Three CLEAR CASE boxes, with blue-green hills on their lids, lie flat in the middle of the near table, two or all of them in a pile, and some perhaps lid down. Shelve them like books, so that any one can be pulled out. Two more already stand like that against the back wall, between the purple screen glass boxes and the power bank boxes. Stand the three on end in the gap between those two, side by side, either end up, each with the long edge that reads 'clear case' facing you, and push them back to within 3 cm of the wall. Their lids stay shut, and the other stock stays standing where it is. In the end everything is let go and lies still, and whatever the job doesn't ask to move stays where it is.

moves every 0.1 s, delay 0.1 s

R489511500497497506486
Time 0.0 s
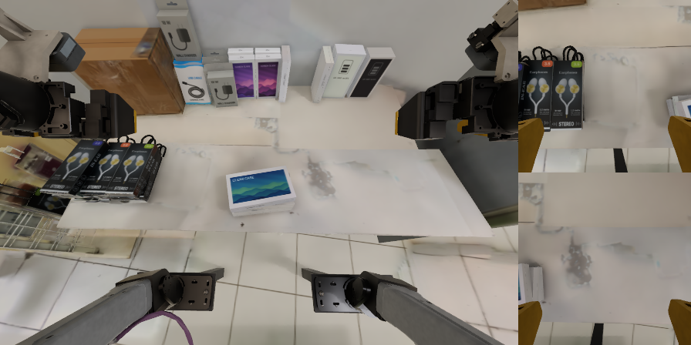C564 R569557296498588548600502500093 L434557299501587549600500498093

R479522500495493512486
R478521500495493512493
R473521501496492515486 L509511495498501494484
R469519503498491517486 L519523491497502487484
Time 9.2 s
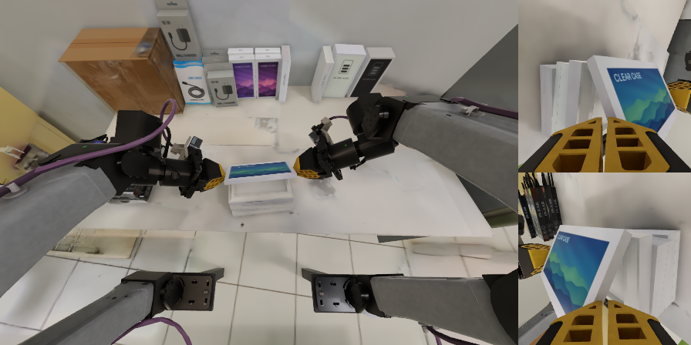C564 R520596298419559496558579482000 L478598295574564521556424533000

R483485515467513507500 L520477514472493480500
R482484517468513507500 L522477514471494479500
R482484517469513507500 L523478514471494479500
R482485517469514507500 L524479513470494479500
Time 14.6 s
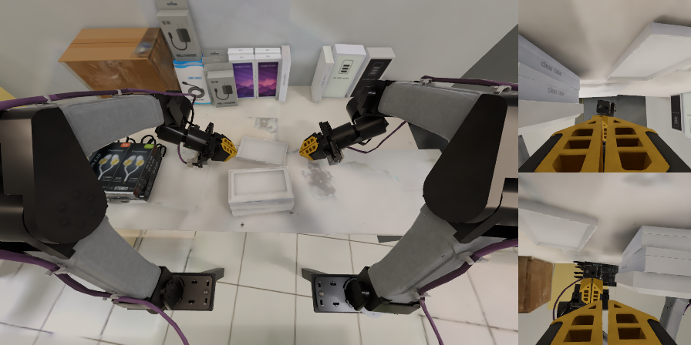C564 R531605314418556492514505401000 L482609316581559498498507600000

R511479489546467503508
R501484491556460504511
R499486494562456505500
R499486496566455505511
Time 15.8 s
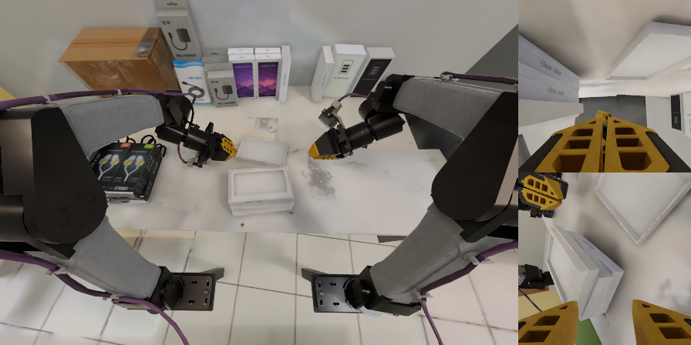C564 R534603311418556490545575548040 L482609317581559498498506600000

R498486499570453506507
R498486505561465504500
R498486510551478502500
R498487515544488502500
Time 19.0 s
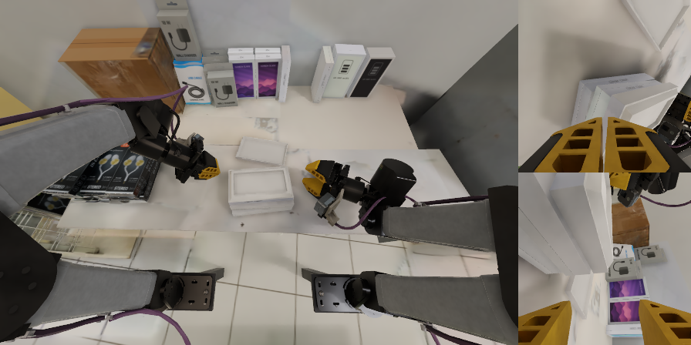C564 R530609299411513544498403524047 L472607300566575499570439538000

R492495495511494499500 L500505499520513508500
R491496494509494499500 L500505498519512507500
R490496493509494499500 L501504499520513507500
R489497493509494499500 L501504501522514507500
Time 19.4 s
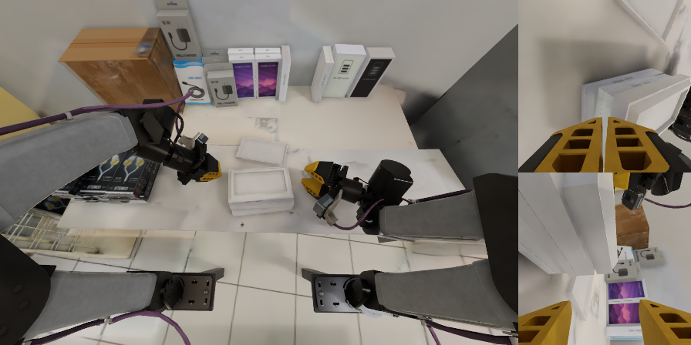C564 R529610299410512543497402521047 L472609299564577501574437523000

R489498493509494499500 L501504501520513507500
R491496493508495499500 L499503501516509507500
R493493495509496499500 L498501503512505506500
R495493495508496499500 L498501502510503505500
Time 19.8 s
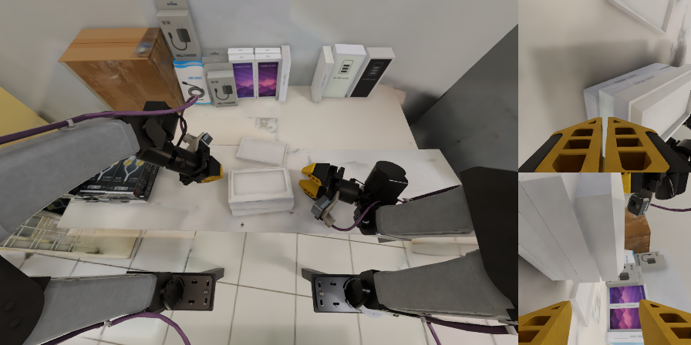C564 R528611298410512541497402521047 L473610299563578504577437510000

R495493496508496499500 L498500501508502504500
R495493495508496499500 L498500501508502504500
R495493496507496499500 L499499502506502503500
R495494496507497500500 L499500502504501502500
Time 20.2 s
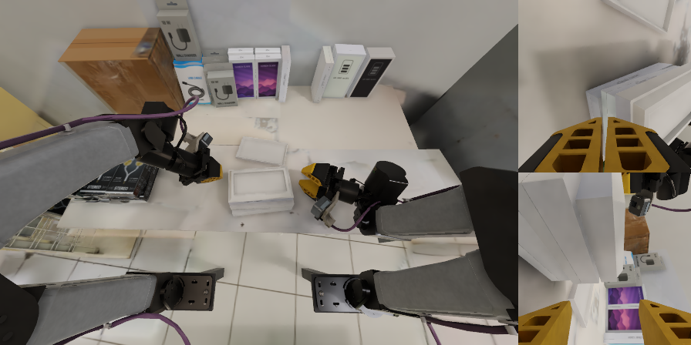C564 R527611298409511540496402519047 L473609299561579507579439505000

R496494497505498500500
R498496499504499500500
hold
hold
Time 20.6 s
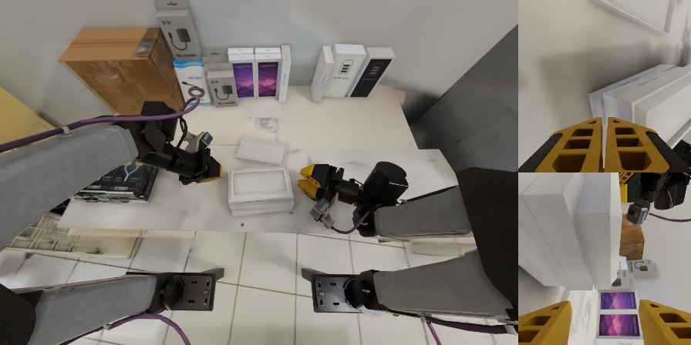C564 R526609297408509539495401512047 L472610299560580508580440504000

hold
hold
hold
hold
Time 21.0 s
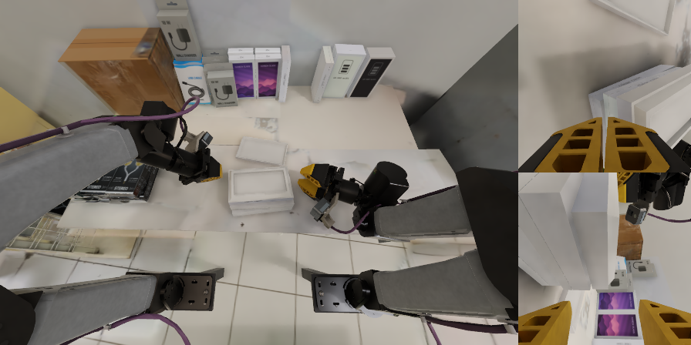C564 R526609297408509539495401512047 L472610299560580508580440504000

hold
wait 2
L505499497500502500500
L510499495500504500500
L514500493500505500500
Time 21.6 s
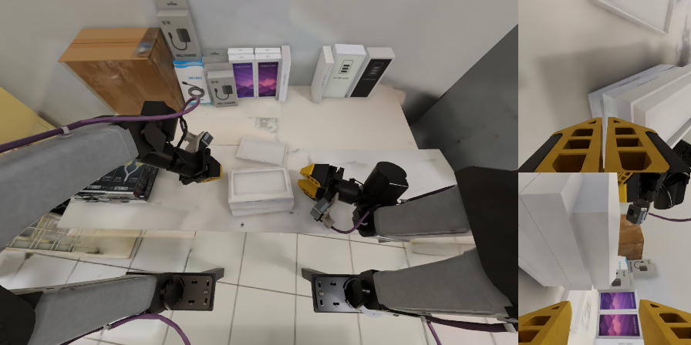C564 R526609297408509539496401513047 L474610299560580507580440501000

L515500493499506500500
L514501493499505500500
L514501493499505500500
L515500493499506500500
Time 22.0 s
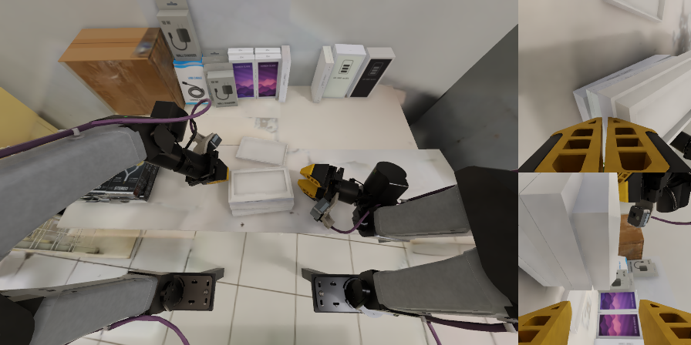C564 R526609297408509539496401513047 L478610297560580503580440497000

L517500491499506499500
L518500491499507499500
L517499491499506499500
R499500499499499500500 L517499490499506498500
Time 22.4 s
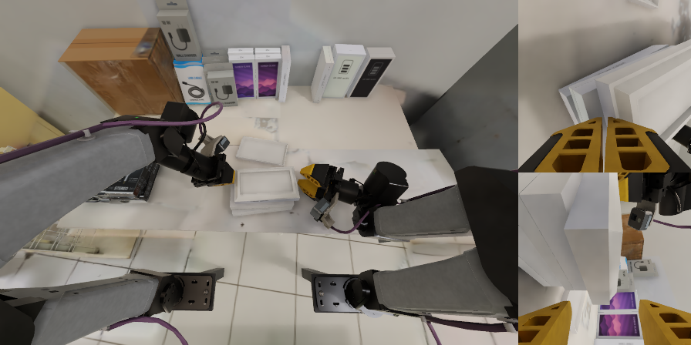C564 R526609297408509539496401513047 L482610294559581499580441491000

R497500498 L517499490499506498500
R495500498500498500500 L512499493499504498500
R494499497 L509499495498502498500
R495499498500498500500 L505499497
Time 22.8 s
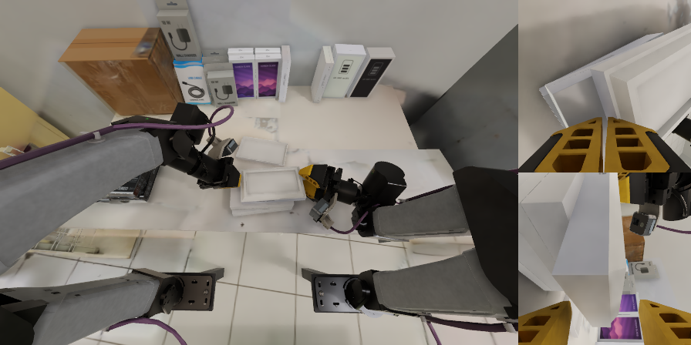C564 R525609296407510537495401514047 L485610292559581497580441487000

R496499498500498500500 L505499498
R496499498 L497496502498503494500
R495499497501498500500 L489493507498505491500
R496499498 L482489512498507488500
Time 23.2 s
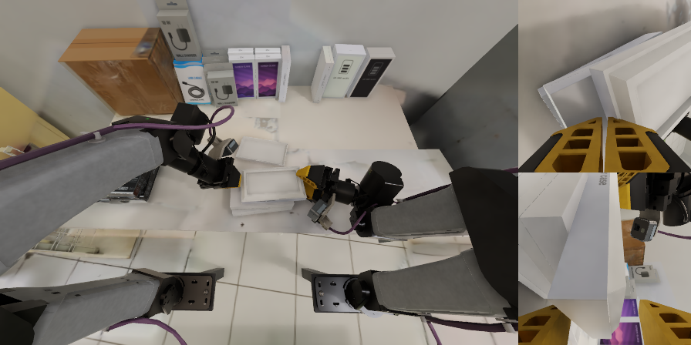C564 R523609296407509534495401514047 L485609292561579496578439485000

L477488516497508487500
L477488514497509487500
L480488508496510488500
L483489504495509489500
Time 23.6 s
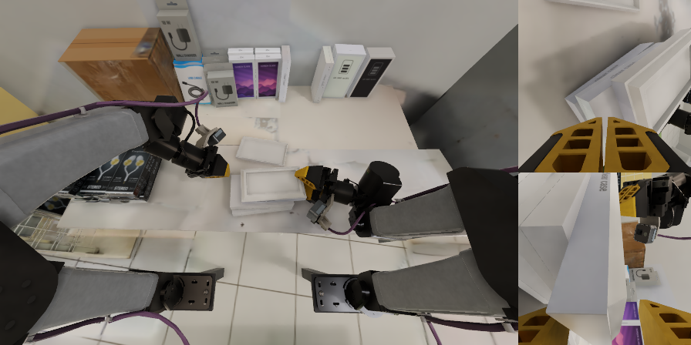C564 R522609295406509534495401514047 L476606300568573494571433480000

L490492499495507491500
L492494498494505492500
L493494498494504493500
L492494501494503493500
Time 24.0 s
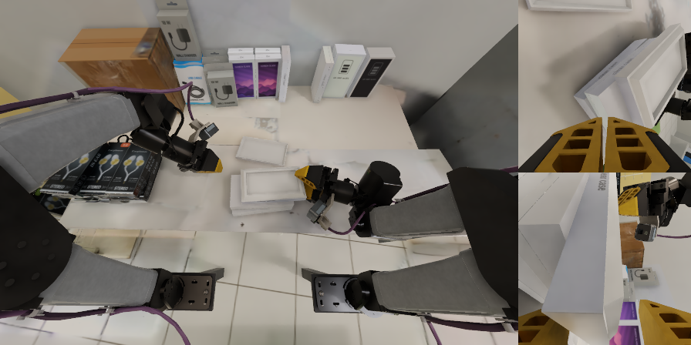C564 R522609296406509534495401513047 L472604302571569490566429474000

L491495501494502493500
L492495500493502493500
L493496500493501494500
L493495501493501494500
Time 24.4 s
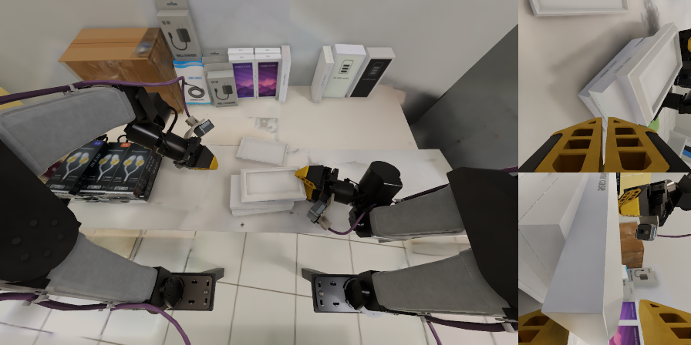C564 R522609295406509534495401513047 L470603303573568488563427472000

L494496500493501494500
L496497499492500495500
L498498497492500495500
L500499497492499496500
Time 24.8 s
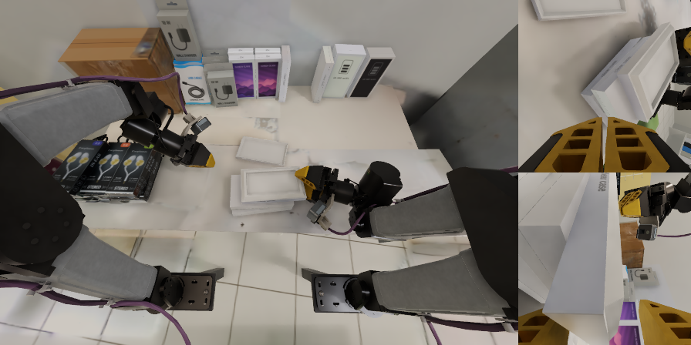C564 R522609295406509534495401513047 L469602303574566487561426471000

L500499498493499496500
L499499498493498496500
L499499498493498497500
L500499498495499498500
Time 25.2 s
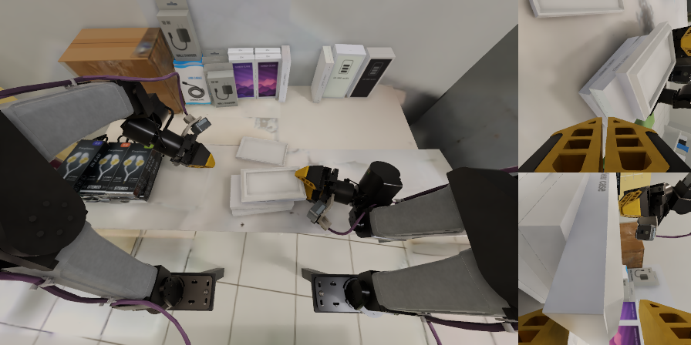C564 R522609295406509534495401513047 L468603303575564485560424475000

L501498498497500499500
L501499498
hold
hold
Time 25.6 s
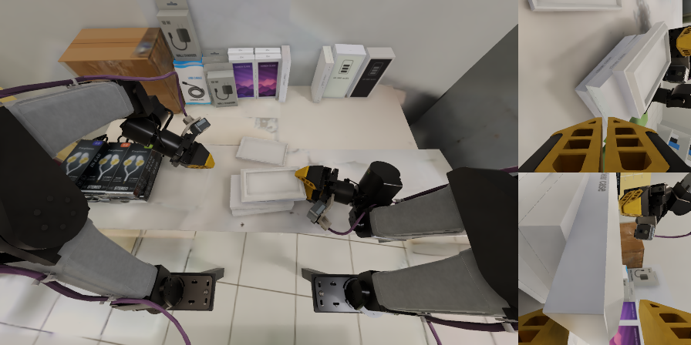C564 R522609295406509534495401513047 L468602303576563483559422477000

hold
hold
R500501500499500499460
R500501500499500499460
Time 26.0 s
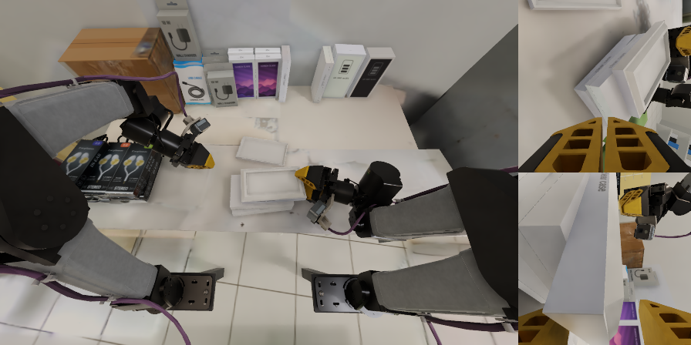C564 R522609295406509534495401513026 L468602303576563483559422477000

R500500500500500500473
R500499500501500500476
R500499500500500500476
R500500500500500500476
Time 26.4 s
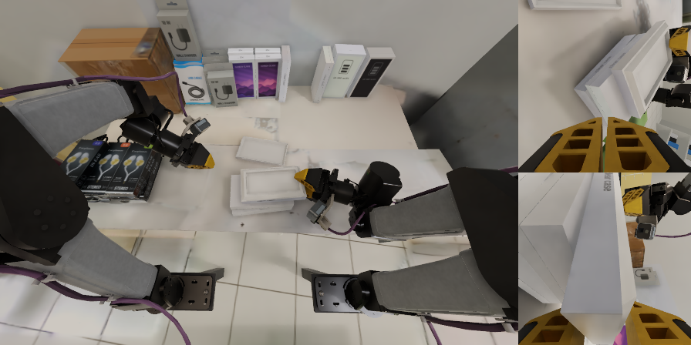C564 R522609295406509534495401513025 L468602303576563483559422477000

R500493500
R500485500
R500477500
R500472501
R500469500499498501490
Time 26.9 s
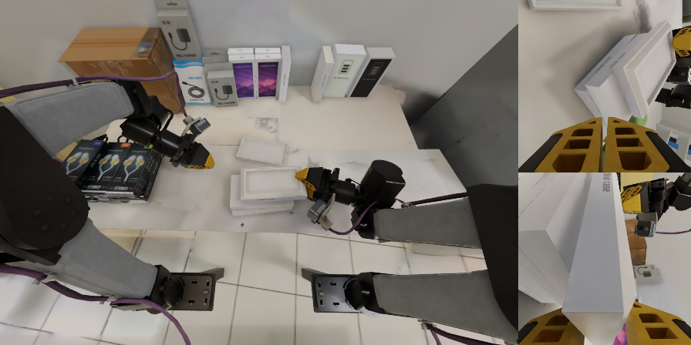C564 R523606295407512536495402518025 L468602303576563483559422477000

R499468501496497502490
R500468502489497504490
R500470502484498505490
R500474500479498507490
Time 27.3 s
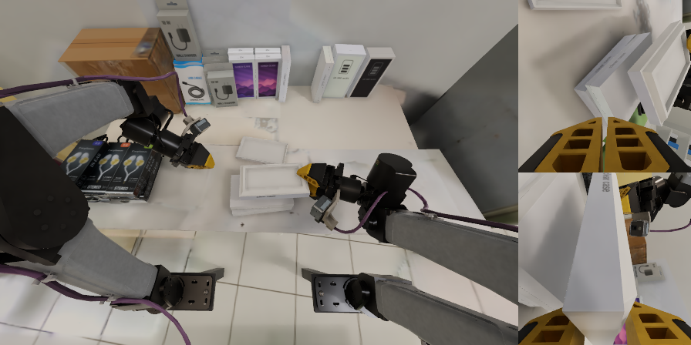C564 R523601295407515535496404528025 L468602303576563483559422477000

R500476498477498508490
R499477498476498508490
R499476498476498509490
R499474498477498509490
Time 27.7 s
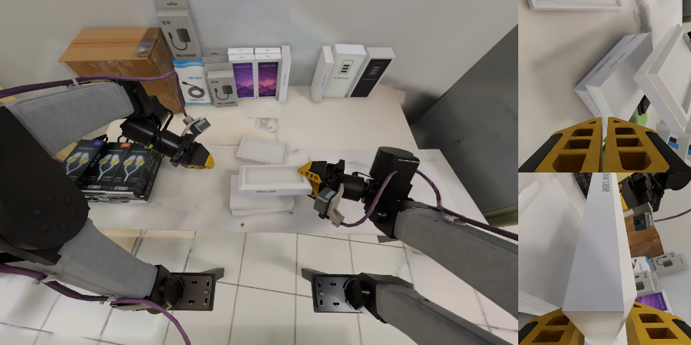C564 R523599294407520532501416554025 L468602303576563483559422477000

R499474497477498510490
R499474496477498510490
R499473496478499511490
R499472496478499511490
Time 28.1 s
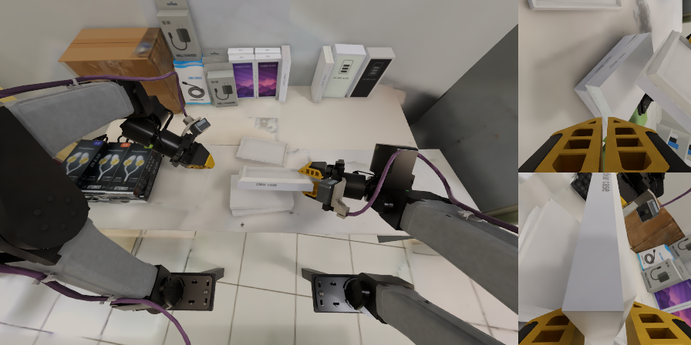C564 R523599292407525528507437577025 L468602303576563483559422477000

R498471496479499512490
R498470497479498512490
R498470497479499512490
R498471497478499513490
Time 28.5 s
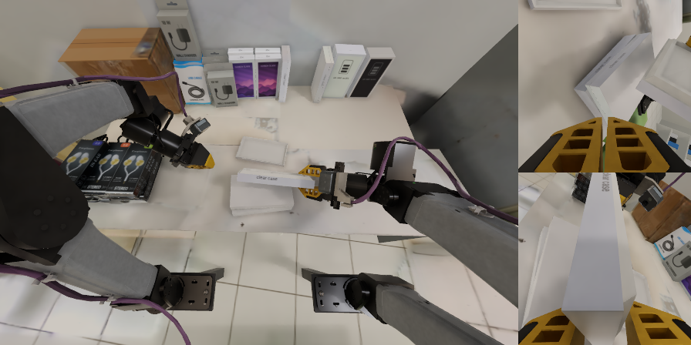C564 R523598291407528525511456589025 L468602303576563483559422477000

R498473496477499514490
R499475497476500514490
R499475498476500514490
R499474498476501515490
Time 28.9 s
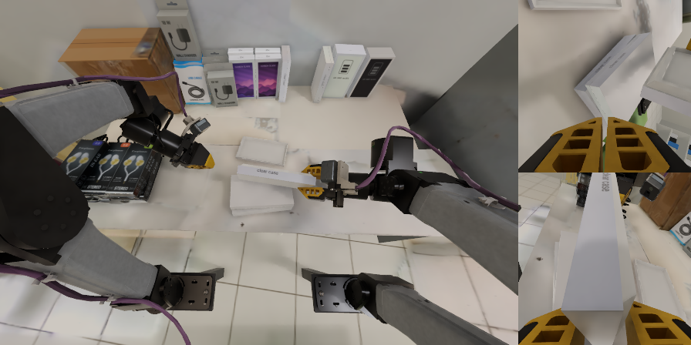C564 R523597289407530520514481597025 L468602303576563483559422477000

R499474499476502515490
R499474499476502515490
R499474501476503516490
R499473502476503516490
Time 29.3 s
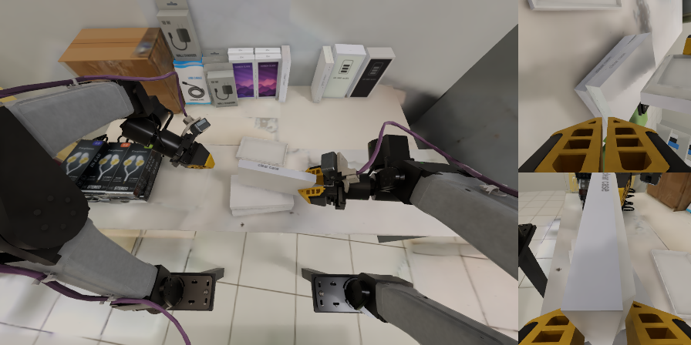C564 R522597286406532514518508598025 L468602303576563483559422477000

R500473502476504516490
R500473503476504516490
R499473503476505516490
R499473503476506516490
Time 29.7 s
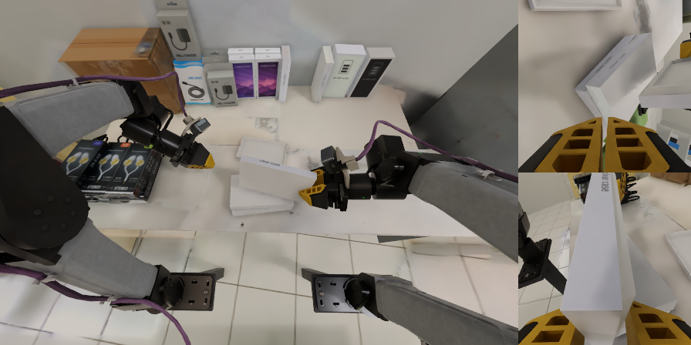C564 R523598285406532509521535591025 L468602303576563483559423477000

R499473503475506517490
R499473505475506517490
R499474506475507517490
R499474506475508517490
